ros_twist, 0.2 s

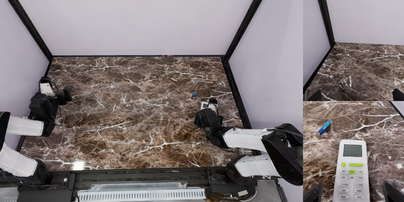R 287 -344 40, 76 -21 -61, -24 -97 4, 80. L 403 402 127, 97 13 -22, 13 -99 1, 95. Camera -114 -30 838, 52 -3 -85, -3 -100 2

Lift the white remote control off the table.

right_twist: {linear: {x: 0.021, y: 0.005, z: -0.038}, angular: {x: 0.00, y: -0.02, z: -0.04}}
right_gripper: {position: 0.080}
left_twist: {linear: {x: 0.000, y: 0.000, z: 0.000}, angular: {x: 0.00, y: 0.00, z: 0.00}}
left_gripper: {position: 0.095}
